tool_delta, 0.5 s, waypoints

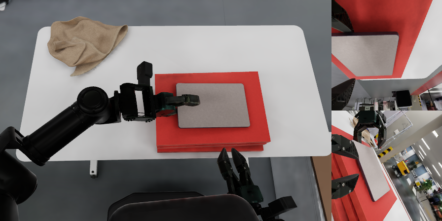R 207 728 120, -19 21 96, 86 51 6, 37. L 109 751 269, 79 59 15, 60 -80 1, 96. Camera 884, 2 95 33, 100 -2 0

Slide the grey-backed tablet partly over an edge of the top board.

R483507504502497550501 L509500469502500503500
